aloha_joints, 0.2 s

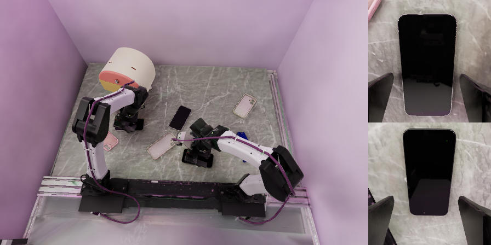R joints 45 79 45 -40 -14 -33, 157 -112 58, 2 37 -93, 99 -16 -4, 89. L joints -19 116 78 -65 -28 -113, 324 246 27, -2 51 -86, 100 2 -1, 89. Camera -162 -49 974, 47 1 -88, 4 -100 1
[-0.335, 2.016, 1.354, -1.134, -0.497, -1.972, 1.00, 0.791, 1.383, 0.787, -0.699, -0.245, -0.577, 0.99]

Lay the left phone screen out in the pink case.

[-0.331, 2.027, 1.330, -1.098, -0.513, -1.979, 1.00, 0.798, 1.368, 0.784, -0.688, -0.216, -0.556, 1.00]
